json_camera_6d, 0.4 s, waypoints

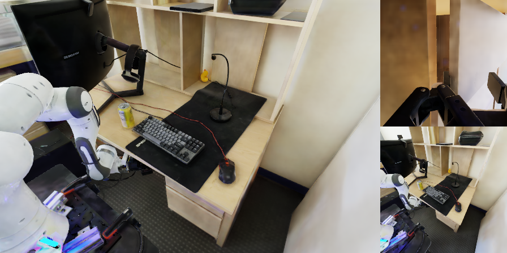R -155 191 993, 100 -7 -6, 0 64 -77, 53. Camera 631, 1 -77 -63
{"arm": {"position": [-0.155, 0.191, 0.993], "rotation": [-0.092, -0.762, -0.641, 0.001, 0.643, -0.765], "gripper": 0.053}}

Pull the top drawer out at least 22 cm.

{"arm": {"position": [-0.197, 0.231, 0.952], "rotation": [-0.098, -0.786, -0.611, -0.221, 0.616, -0.756], "gripper": 0.053}}
